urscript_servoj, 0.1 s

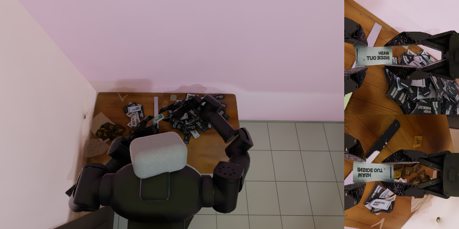R joints -39 -30 56 -74 7 -26 61, 406 17 100, -13 75 -65, 75 51 43, 38. L joints 14 29 -32 -133 -28 48 -26, 377 64 96, 62 -44 -65, -77 -47 -42, 37. Camera 41 -44 1268, 31 0 -95, 1 -100 1
servoj([-0.6855, -0.5304, 0.9740, -1.2987, 0.1139, -0.4460, 1.0685]) # right
rq_move(150) # right
servoj([0.2359, 0.5134, -0.5507, -2.3150, -0.4963, 0.8311, -0.4576]) # left
rq_move(152) # left

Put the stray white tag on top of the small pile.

servoj([-0.6870, -0.5293, 0.9763, -1.2940, 0.1131, -0.4524, 1.0725]) # right
rq_move(178) # right
servoj([0.2339, 0.5164, -0.5499, -2.3118, -0.5005, 0.8263, -0.4568]) # left
rq_move(184) # left
